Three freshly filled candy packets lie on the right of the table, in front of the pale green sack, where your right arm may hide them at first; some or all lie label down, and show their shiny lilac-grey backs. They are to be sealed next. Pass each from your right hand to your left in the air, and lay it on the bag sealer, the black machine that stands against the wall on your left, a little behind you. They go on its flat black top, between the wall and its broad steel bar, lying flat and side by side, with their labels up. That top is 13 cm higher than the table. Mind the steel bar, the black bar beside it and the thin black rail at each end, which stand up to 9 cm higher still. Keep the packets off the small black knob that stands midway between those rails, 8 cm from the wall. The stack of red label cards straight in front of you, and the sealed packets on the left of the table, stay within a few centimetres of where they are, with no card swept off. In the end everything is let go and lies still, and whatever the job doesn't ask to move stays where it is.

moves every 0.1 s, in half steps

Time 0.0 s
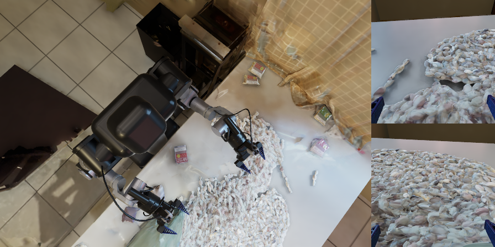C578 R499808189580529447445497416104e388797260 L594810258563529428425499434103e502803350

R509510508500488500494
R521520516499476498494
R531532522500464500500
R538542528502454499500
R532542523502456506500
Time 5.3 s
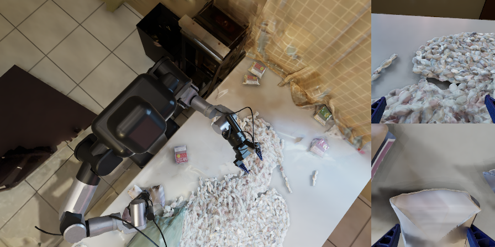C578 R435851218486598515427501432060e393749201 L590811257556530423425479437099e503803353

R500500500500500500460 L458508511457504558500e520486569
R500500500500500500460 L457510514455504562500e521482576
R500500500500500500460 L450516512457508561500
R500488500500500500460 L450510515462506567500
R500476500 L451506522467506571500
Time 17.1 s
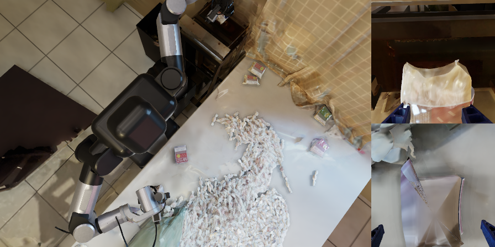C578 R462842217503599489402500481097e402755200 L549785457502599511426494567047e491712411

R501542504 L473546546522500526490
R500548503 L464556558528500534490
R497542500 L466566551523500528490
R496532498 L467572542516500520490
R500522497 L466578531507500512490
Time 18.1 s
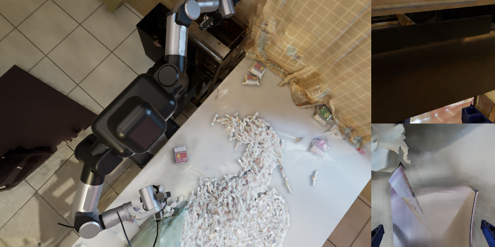C578 R462853217502599489402500482097e403762202 L536816472479593530431464563047e500722414

L495512504
L498504501
hold
hold
R499500498501500502460 L498500501502500499514
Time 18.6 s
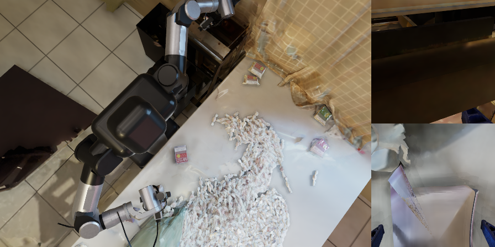C578 R461853217502599490402500481090e403762202 L536816472480593530431464563047e500723414

R499500498501500502460 L498500501502500499512
R503500497500500500460 L499500498500500500509
R502500499500500500460
R502500499500500500460
R500500500500500500460
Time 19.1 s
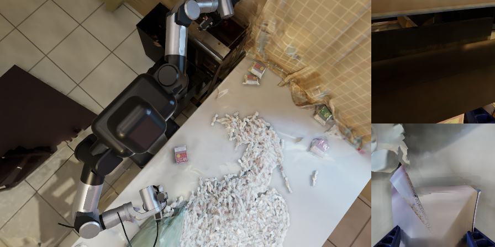C578 R462853217502599490402500482062e403762202 L536816473480593530431464563058e500722414

R500500500500500500460
L505484496
L508470491
L513446481
L515428475
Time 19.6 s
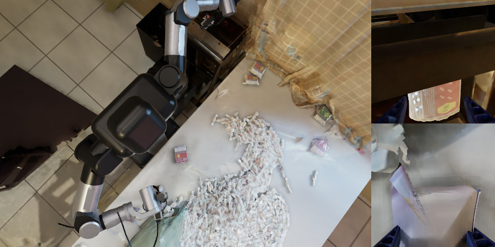C578 R462853217502599490402500482062e403761202 L537808470480593530431464563058e499718413

R500488500 L521408459496500498500
R501476502 L524396444495498497500
R504454499500500497490 L521416415484496490500
R506438501502498496490 L517442391475494485500
R520424509508494488490 L507470378466494481500
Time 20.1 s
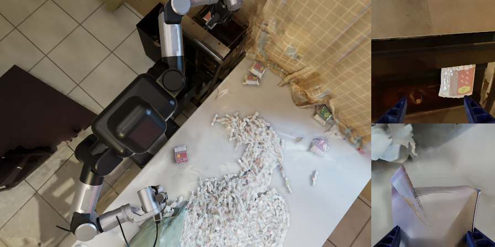C578 R463843218504600493402503480062e401756200 L542789448487598515425481564058e491708410

R534420519513492481490 L503492371461496480500e433518506
R547434526517492473490 L499502369459500482500e437532508
R555450533520490468490 L504504365458508483500
R552458532522490469490 L499506366457512486500
R554460531522490469490 L499508366456514484500
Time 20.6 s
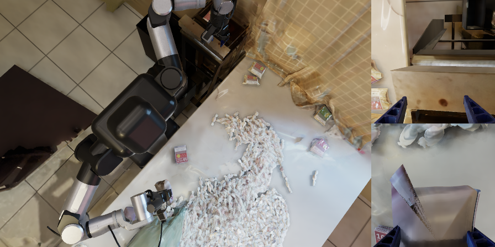C578 R476827227529595513409532474061e395748200 L542789414502597476428518567058e477715411

R557460531522490469490e479508509 L498508368455518485500
R555462530522490469490e483518511 L495508367454520488500
R561462530523492468490 L493510369454522491500
R561462530523492468490 L492510367454526491500
R561462530523492468490 L492510367454526491500
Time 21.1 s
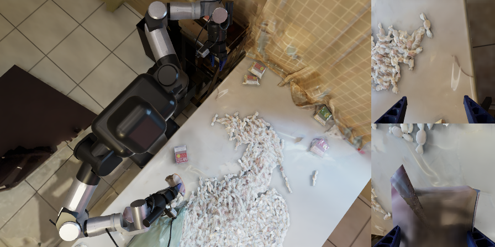C578 R490818235551580533424559474061e392752202 L541790383503581442443549565058e472728413

R562464529523492471490 L492508367454526491500
R562464529524494470490 L492508367455528493500
R564462528524494470490 L491506365454530494500
R561464527524494470490 L489506367455530495500
R562462529524494470490 L489506367458530496500
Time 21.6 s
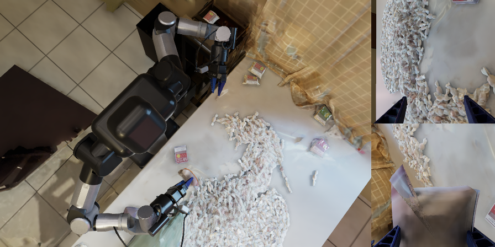C578 R509806245568550554449585486061e398767206 L539792345487548413463579549058e482749413

R561464527526496471490 L489502367459530494500
R561462527526496471490 L489500367461530496500
R561462527526496471490 L488500368463530499500
R561462527527496470490e559566547 L489500370465530498500
R552468522524496475490e557552544 L489498370469530497500
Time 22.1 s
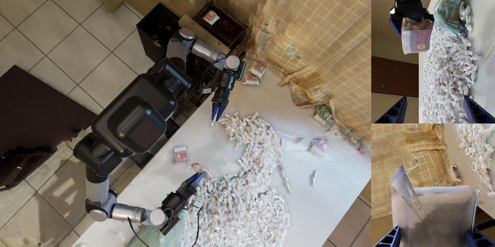C578 R524796253574516566475597505061e411783216 L536792311464518408477593528058e501770404

R542474517520498481490 L488496368473528499500
R530480512513498487490 L487492371479528499500
R520486509508498491490 L487492371482528500500
R511492504505500493490 L490492390486522499500
R504498502 L491492407490518498500
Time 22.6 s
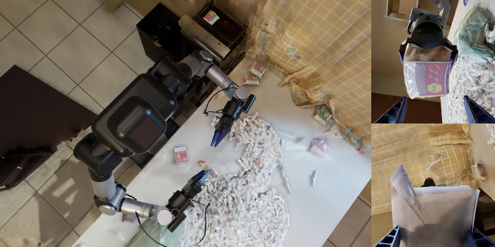C578 R530792256574502568485598514061e418788221 L534791280444504417483597516058e521784385

L494494433493512498500e545510445
L495494453494508499500
L498500478
L499502493
hold
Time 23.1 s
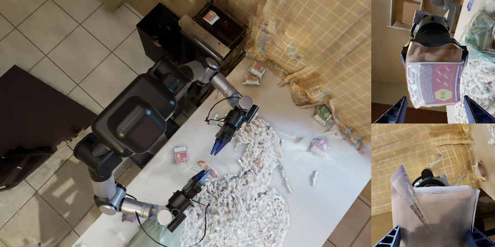C578 R530792256574502567485598514061e418788221 L533790272441502420484598514058e527785377

hold
hold
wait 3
L489500486500502500540
L478500474500502500540
L467498460500502500526
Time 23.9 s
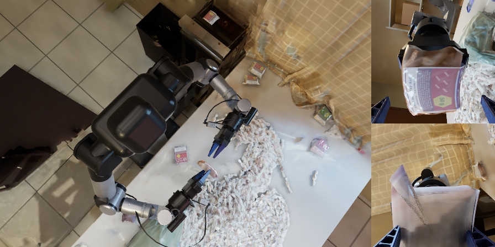C578 R530792256574502567485598514061e418788221 L530790268440502420485598514094e527786375

L462500451500502500507
L465498457
L471498464
L480498475
L485498484
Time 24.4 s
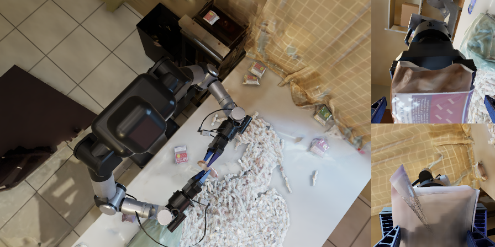C578 R530792256574502567485598514061e418788221 L523791259439502420485598514098e527789371

L494498492
L497498497
hold
hold
hold
L500498500500500500460
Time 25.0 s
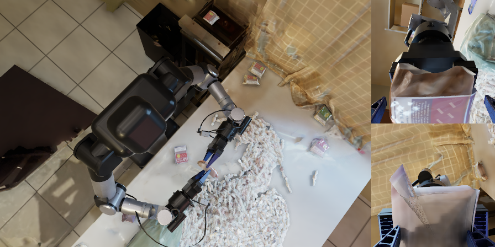C578 R530792256574502567485598514061e418788221 L523790258439502421485598514091e527789370

L500498500499500498460
L500500500499500498460
L500502500500500500460
L501502502500500500460
L500502503500500500460
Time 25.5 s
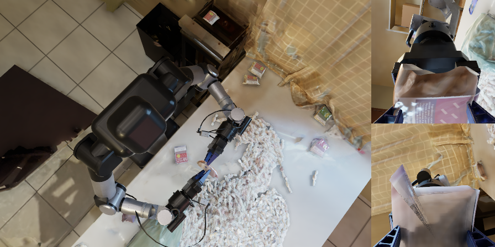C578 R530792256574502568485598514061e418788221 L523790258439502421485598514058e527789370

L501502502500500500460
hold
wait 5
R502498499500500500538
R502498499500500500538
R499502498498500501530
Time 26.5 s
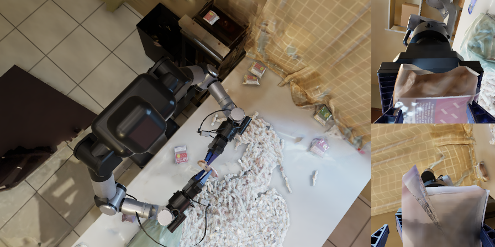C578 R531791255574501567485598514092e418788221 L523791258439502421485598514058e527789370

R497508503500498503510 L499496498
R497508500 L499496498
R498506501 L497496500
hold
hold
